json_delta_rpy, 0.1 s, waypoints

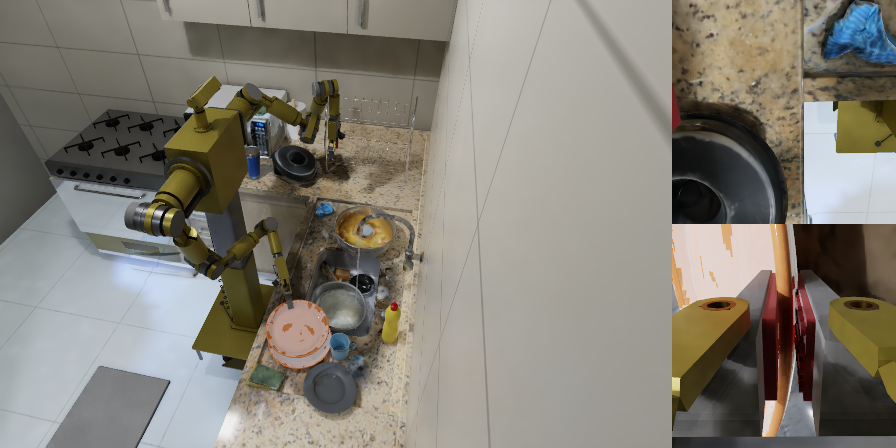R 375 -297 200, 41 -70 -59, -29 51 -81, 5. L 405 430 458, -1 1 -100, -1 -100 -1, 83. Camera 763 -1246 1634, -15 71 -69, 98 20 0

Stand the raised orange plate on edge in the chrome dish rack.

{"right": {"position": {"x": 0.0, "y": 0.0, "z": 4.0}, "rotation": {"roll": 0.1, "pitch": 0.3, "yaw": 0.1}, "grip": 0.00}, "left": {"position": {"x": 2.8, "y": -3.5, "z": 0.0}, "rotation": {"roll": -0.5, "pitch": -0.5, "yaw": -1.4}, "grip": 0.53}}
